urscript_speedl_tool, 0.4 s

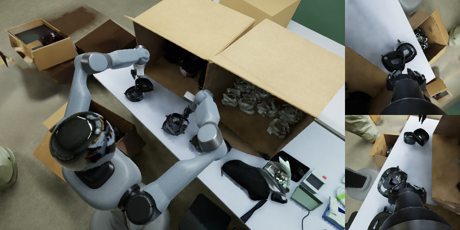R 55 1187 712, -37 91 18, 45 1 89, 11. L -259 1152 999, -25 94 24, -96 -22 -15, 22. Camera 1276, 0 85 52, 100 0 0

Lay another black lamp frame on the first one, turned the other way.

speedl(in_tool([-0.009, -0.001, 0.017, 0.00, 0.00, 0.00]), a=5) # right
rq_move(255) # right
speedl(in_tool([0.000, 0.000, 0.000, 0.00, 0.00, 0.00]), a=5) # left
rq_move(199) # left
